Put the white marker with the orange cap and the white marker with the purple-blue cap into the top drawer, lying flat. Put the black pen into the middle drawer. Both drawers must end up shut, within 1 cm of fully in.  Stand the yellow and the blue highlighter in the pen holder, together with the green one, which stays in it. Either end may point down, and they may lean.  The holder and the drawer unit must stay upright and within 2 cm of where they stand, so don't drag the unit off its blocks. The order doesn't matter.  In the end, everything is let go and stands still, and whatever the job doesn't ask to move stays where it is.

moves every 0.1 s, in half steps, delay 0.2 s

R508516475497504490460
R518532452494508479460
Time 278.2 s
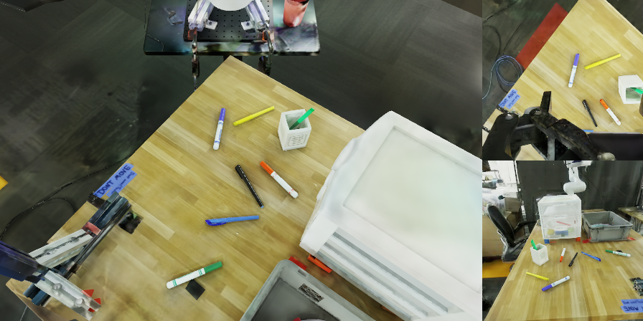C563 R502613424485599498599515503083e500549545

R522538441493508475460
R523546430492512471462
R525550423492514468471
R527546425491512469481
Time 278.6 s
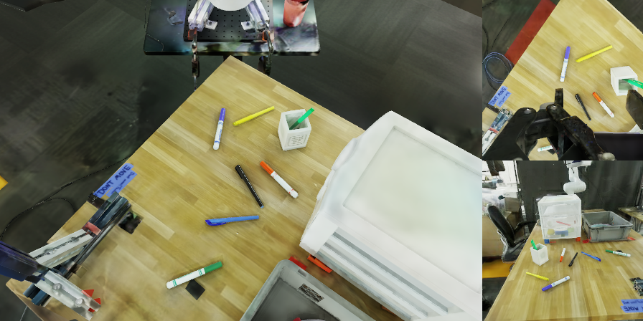C563 R505618416497600494600503499048e499548541

R528548423491514466490
R531548421490512465500
R529542428489510468500
R528544426489510468500
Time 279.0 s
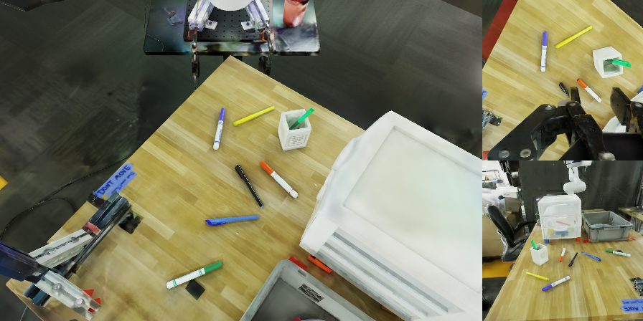C563 R509625405513599489599487492033e498546533

R531544424488510466500
R527540432489508468500
R528542429489510468500
R528544423487510464500
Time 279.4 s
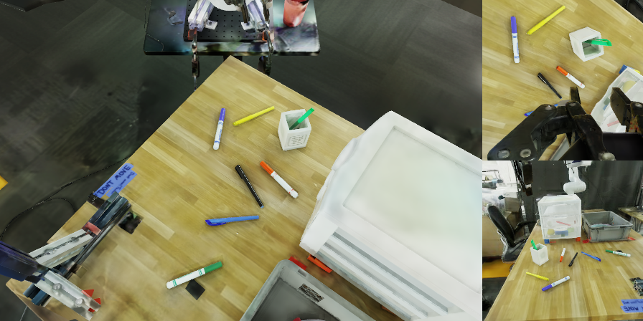C563 R514632394528595483594470486033e496544524

R526536433488508469500
R523540430488510469500
R525542426488510466500
R523534436487510472500
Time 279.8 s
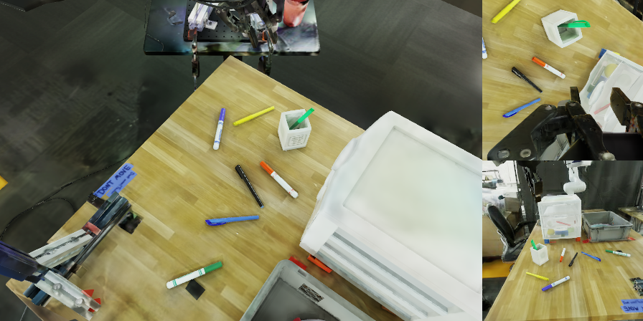C563 R518638385543587476587453483033e495544515

R524536427488510469500
R527536419486512467500
R522526428487508472500
R521530421487510472500
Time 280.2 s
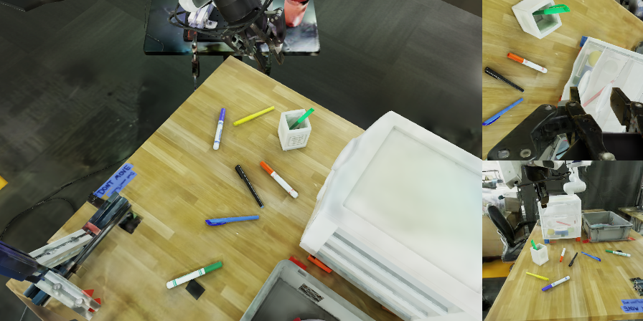C563 R522644377556577469576438480033e495544506

R524532414484512467500
R519524428487510474500
R522530426487510472500
R529528421485512466500
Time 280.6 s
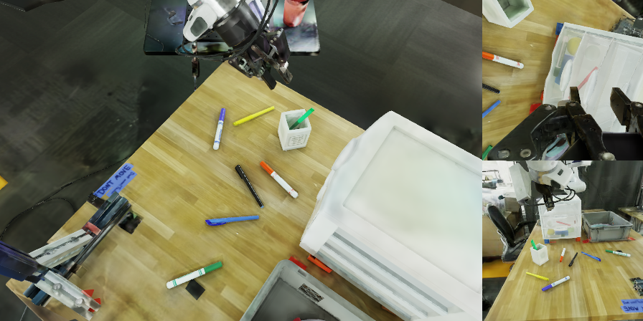C563 R525648369564567462565426479033e496546496

R538526416482514458500
R538528416483514457500
R524520434486508470500
R521514440486508470500
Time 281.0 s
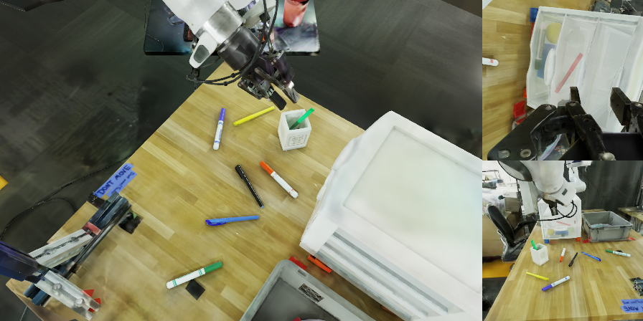C563 R532654359572550452546414479033e498549485

R520502442485508471500
R519498447485508471500
R515498457488506479500
R514496463489506480500
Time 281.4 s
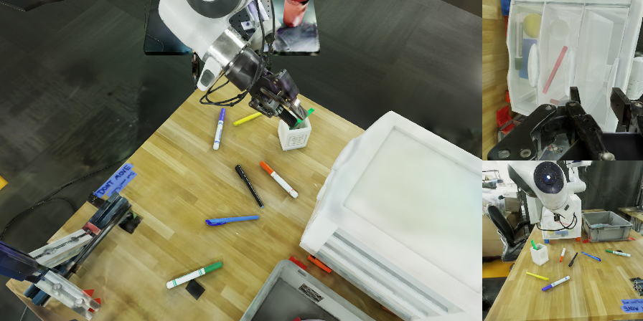C563 R535657352575538446533407481033e499553477

R515492467491504482500
R515490470489504483500
R513492472490504485500
R511492473490504485500
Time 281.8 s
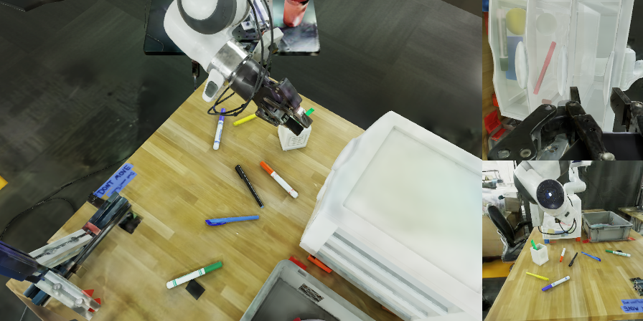C563 R537657350576531444526405483033e500555473

R511492473490504485500
R510492477490504485500
R505492481491502489500
R500492484492502493500
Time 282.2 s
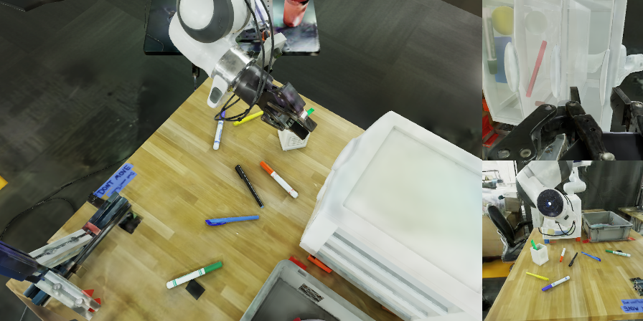C563 R540657347577524441519403484033e500556470

R499490486493500495500
R498488488493500498500
R498488488495500497500
R498492491
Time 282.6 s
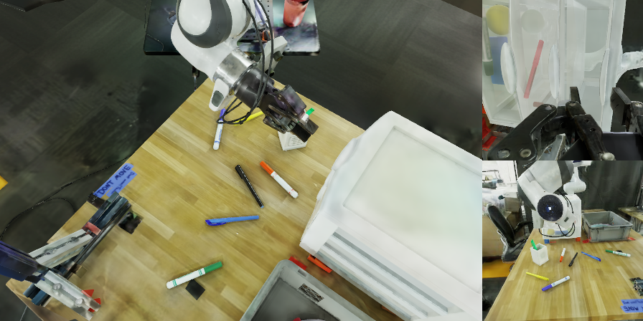C563 R540657346577523441517403485033e500557469

R499496493
hold
hold
hold
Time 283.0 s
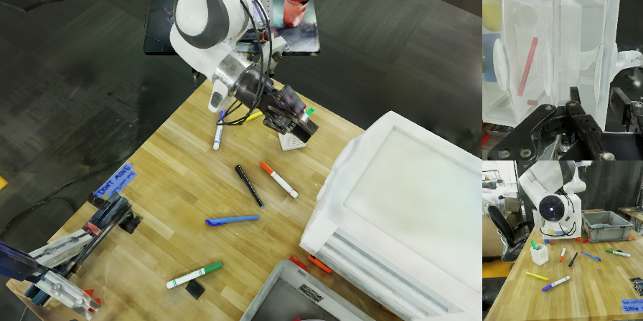C563 R539656345577521440516402487033e499557469

hold
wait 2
R523498484
R546498465
R546500465
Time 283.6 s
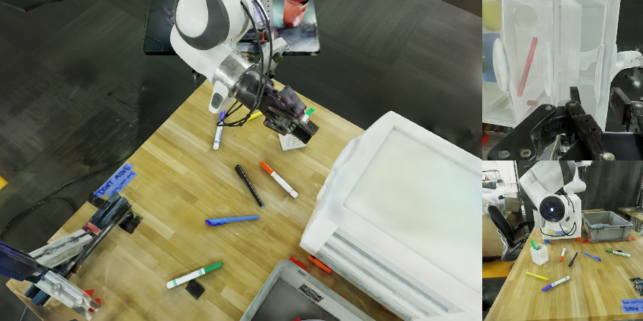C563 R541656344577520440515402487033e500558468

R553508457
R554512452
R552512450504502505500
R551512451504502505500
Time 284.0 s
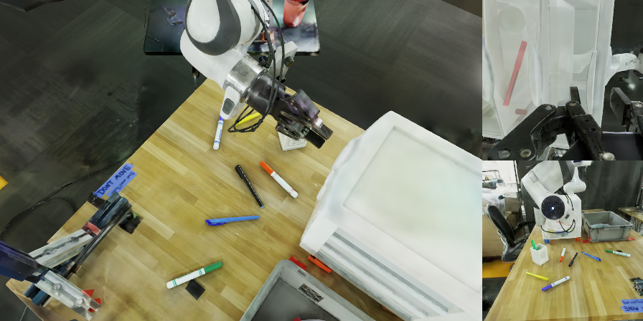C563 R549654339578518441514402489033e502560465

R534512465504502505500
R518512478507502505500
R504510486507504505500
R499508493507504505500
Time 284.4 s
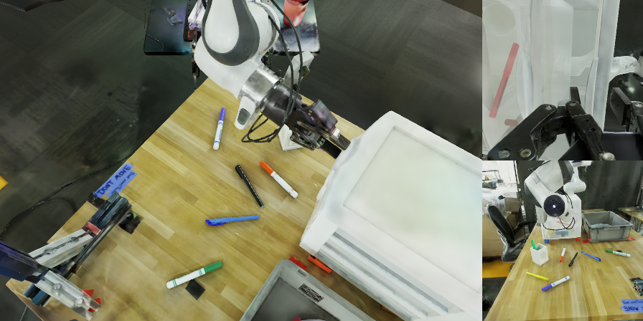C563 R554655335579518441515402490033e503562463

R501506494507504502500
R500506497507504502500
R503506497507502502500
R502504499
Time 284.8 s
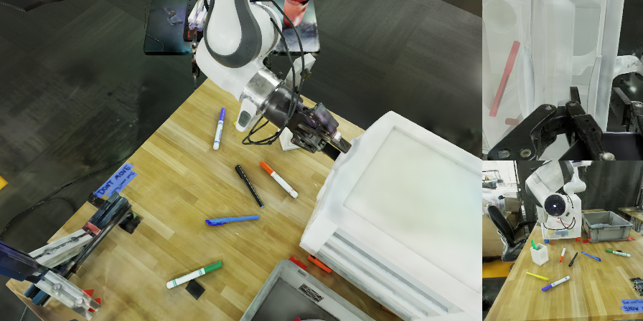C563 R554656334578519440516402489033e504563462

R502502499501500502467
R500500500501500502467
R497502500500500500470
R496500501500500500479
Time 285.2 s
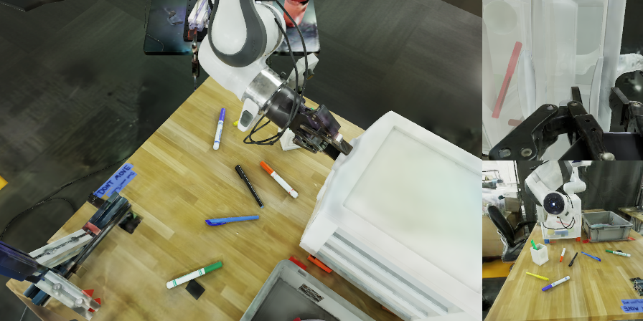C563 R554656334577521440516402487020e504563462

R497502503500500500489
R497504503500500500489
R484508518500500500489
R469512532
R446512551
R426512567
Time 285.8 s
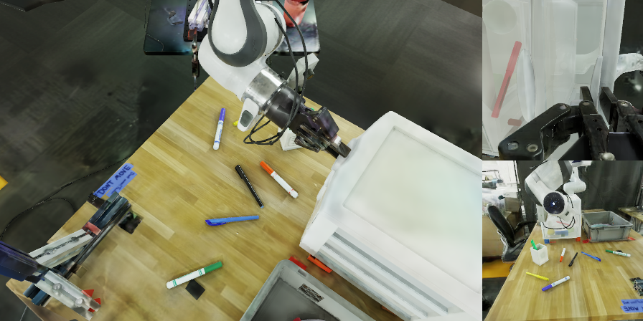C563 R554656334577520440516402487011e504562463

R430512564
R421510571
R416510575
R429510568
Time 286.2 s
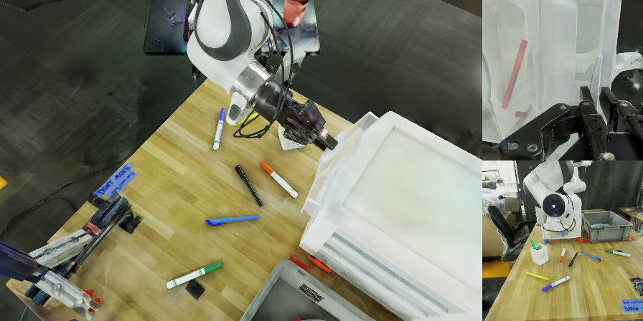C563 R546656340578520440515402487011e502560466

R424510571
R421510574
R430510566
R432510565
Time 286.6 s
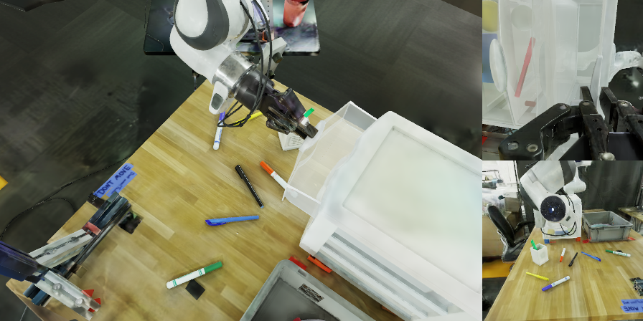C563 R538656346578520440515402487011e499557469

R438510560
R444510555
R450510550
R457510545
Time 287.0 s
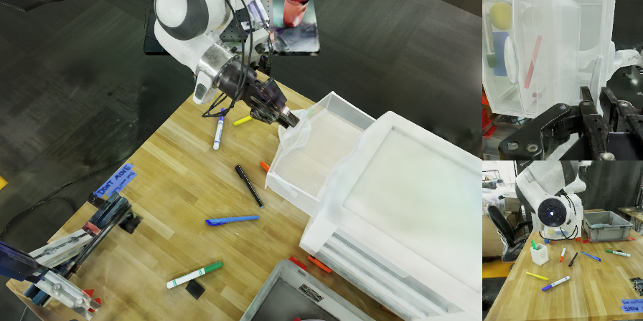C563 R529656353578520440515402487011e496555473

R463510540
R468510536
R468512533
R469512532
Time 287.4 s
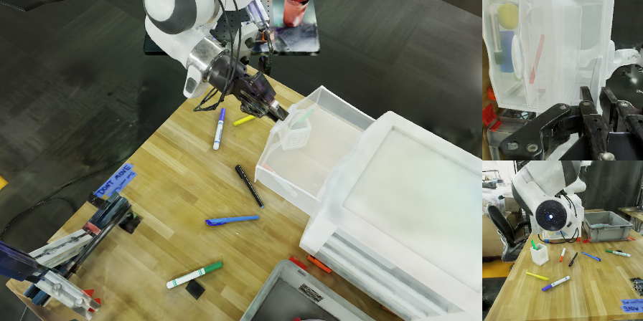C563 R525656355578520440515402487011e495554475

R469512532
R473512530
R476510527
R480510523
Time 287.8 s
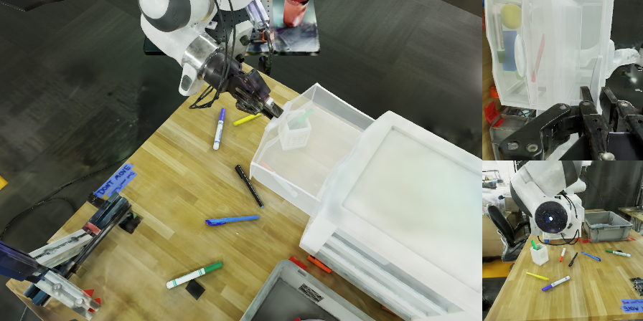C563 R523656357578520440515402487011e494553475

R485510523
R486510521
R486510521
R486510521
R488510520500500503524
R493510516500500503524
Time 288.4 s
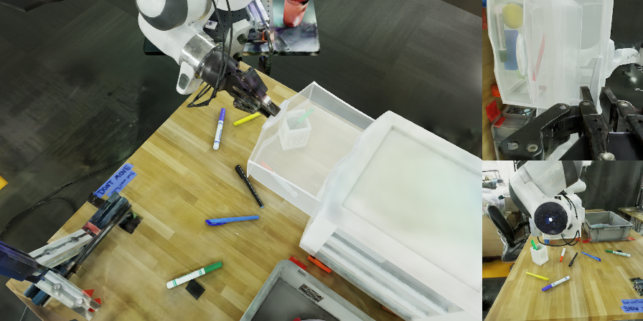C563 R521656358577520440515402487011e493553476

R500508510500498503524
R508502504498498501515
R513494497498496501506
R514488492
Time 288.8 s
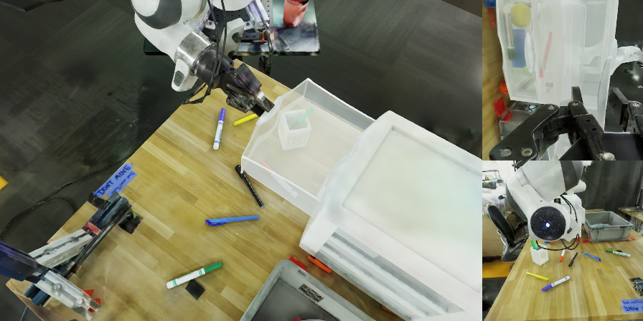C563 R519659361577522440516402486036e493553476

R511488491
R507488489
R500490490
R497492493
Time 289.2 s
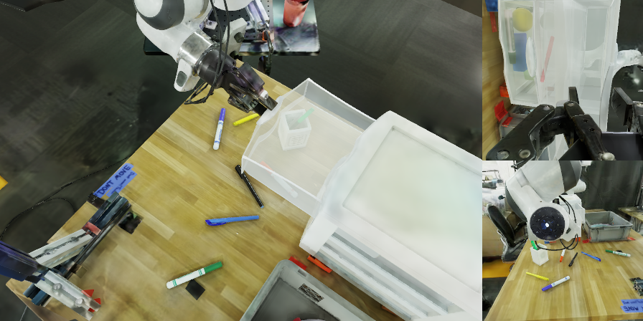C563 R521658361578521441517402487035e493553476

R496496495
R496498498
hold
hold
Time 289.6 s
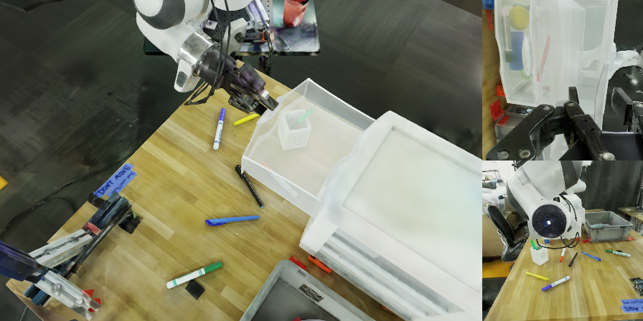C563 R521657360578521441517402488035e493553477

hold
R483496514503500503500
R467494526505498506500
R462502533511494520500
R463508537515490532500
R469520541519488539500
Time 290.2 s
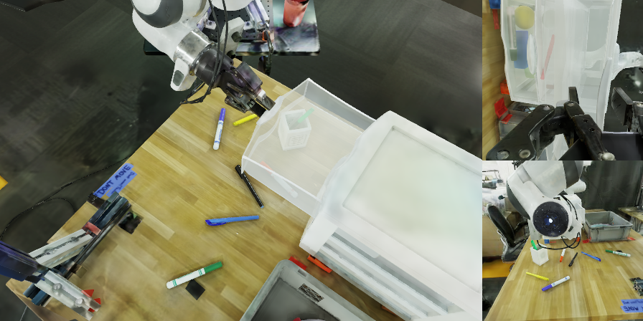C563 R517658362578526443522403486035e492552478

R473530543520488541500
R474544544518486542500
R475558548519486543500
R473570553521486542500
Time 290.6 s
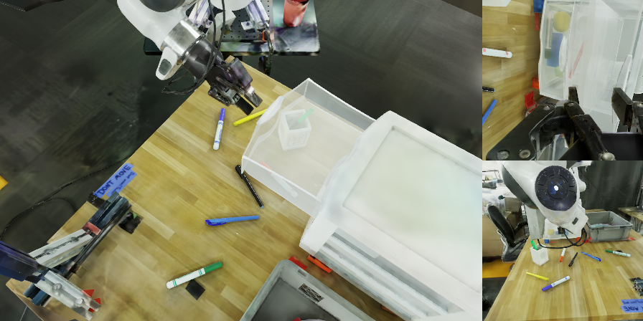C563 R510662367573548451544413480035e492550482

R471576557522486544500
R471578559521486542500
R471580559521486542500
R484560547515490529500
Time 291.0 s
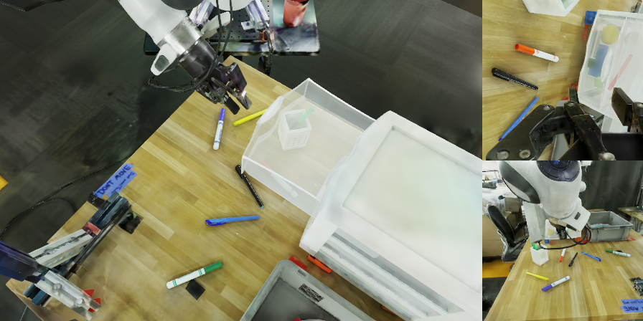C563 R503674375560571464568431475035e493550484

R484562547515490529500
R479570548518488532500
R484562541516490526500
R483572542518490529500
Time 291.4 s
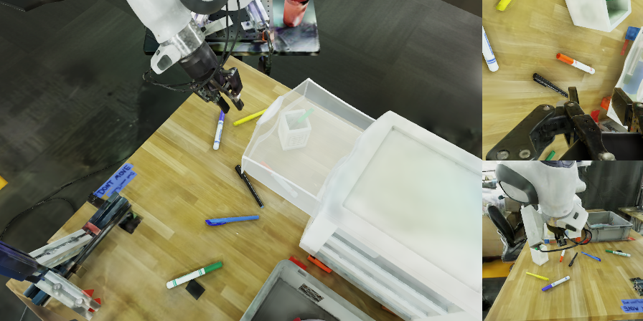C563 R498682380548583472580445475035e495550483

R478580546519488533500
R484568538517492527500
R484574541517490530500
R481576541518490532500
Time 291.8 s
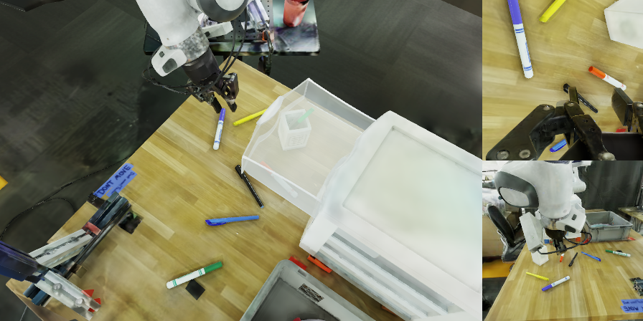C563 R494690385536591481589461477035e496551480

R483566537516492526500
R486566534516492526500
R487562531516492526500
R487560531516492526500
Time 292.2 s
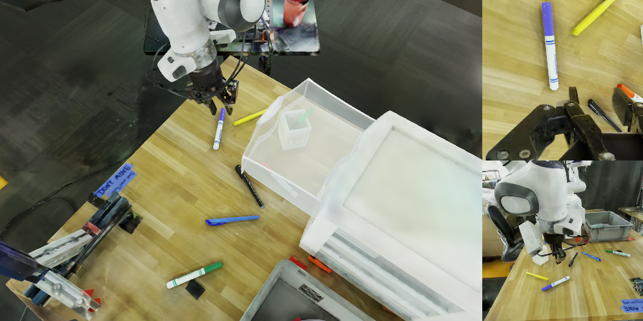C563 R492697388524596487594474479035e498553477

R491550528512494521500
R493546523512496518500
R495542522511496517500
R493540521511496517500
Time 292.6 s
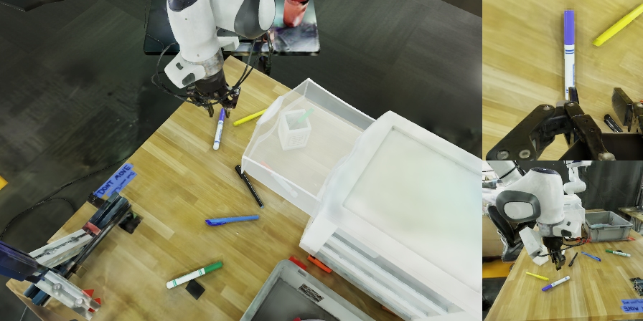C563 R490703390512599493598487482035e501555473

R494538518510496515500
R494538518510496515500
R494536515510498515500
R493534513510498512500
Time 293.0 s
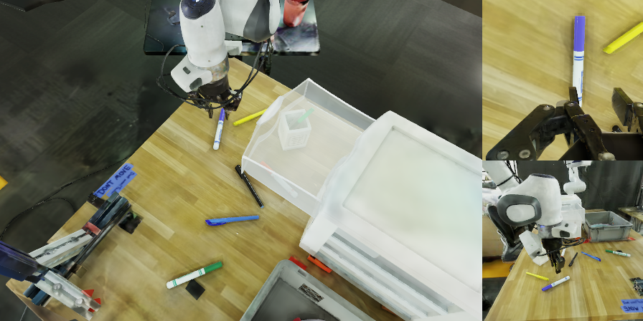C563 R489706392505600496599494484035e504556472

R496528511508498509500
R496522508507500505500
R495518507
R495514507
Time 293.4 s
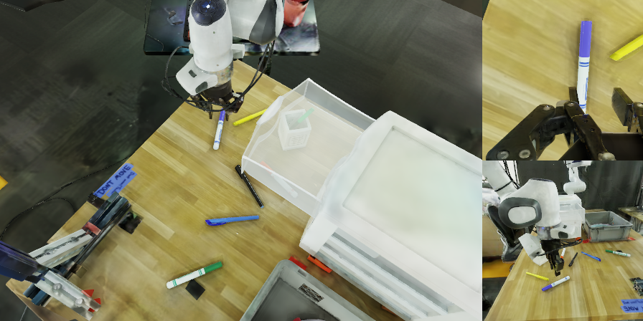C563 R489709392501600498599499485035e506557470

R495514507
R496514508
R499514508
R499510506
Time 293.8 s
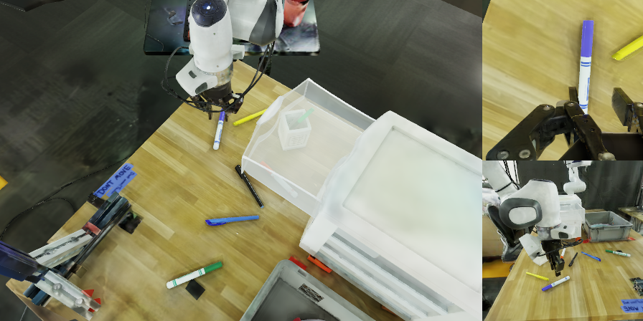C563 R489709393500600499599500485035e506558469

R501506504
hold
hold
R501496502
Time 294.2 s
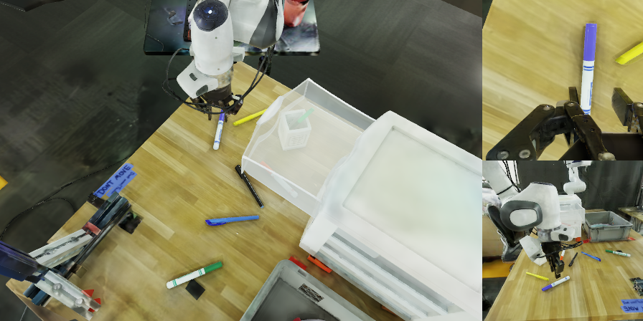C563 R488711393499600500599501485035e507559468

R503496503
R503496503
R503496503
R501496502
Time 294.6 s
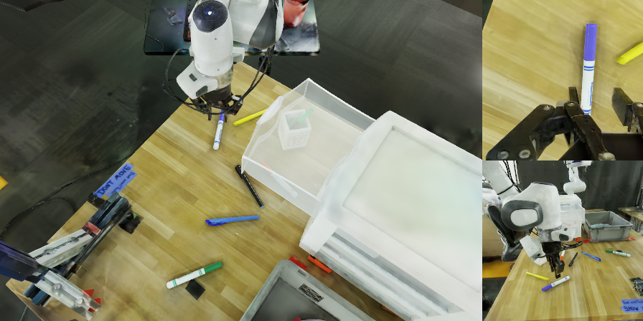C563 R488711393500600501599500485035e507559468

R501496502
R501496502
hold
R503524503
R505552503
R505572503
R500586500
R492582493
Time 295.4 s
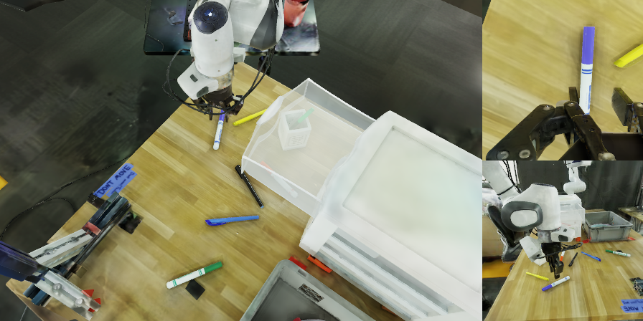C563 R490715395501600502599499483035e507561465

R490570488494496502500
R490550485494496502500
R493532485493496501500
R493520485493498501500
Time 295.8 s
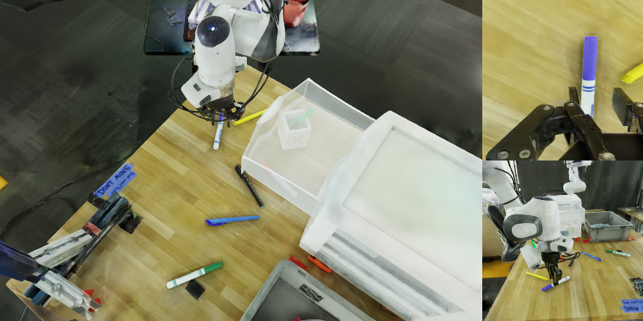C563 R490723395500600503599500484035e508564461

R494514487494498499500
R494512489494498499500
R495512491
R495514494
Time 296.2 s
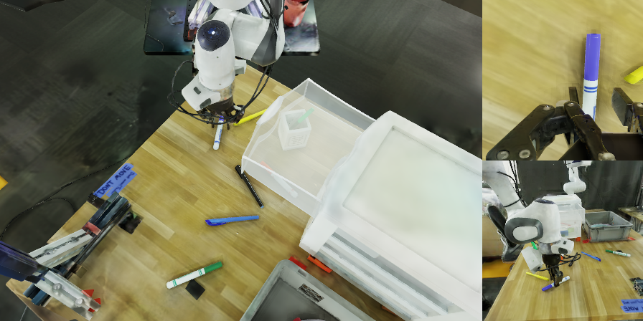C563 R490723394501600502599500484035e507566459

R495512497
R497508497498498501465
R500504497498500501465
R502500499500500500467
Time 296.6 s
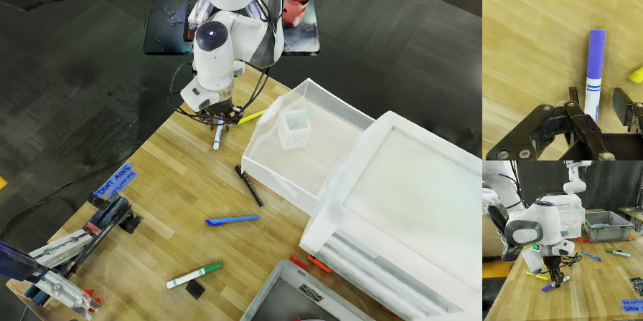C563 R489725394500600500599500485033e507567458

R502498499500500500477
R500496500500500500486
R501496502500500500486
R500464503500500500487
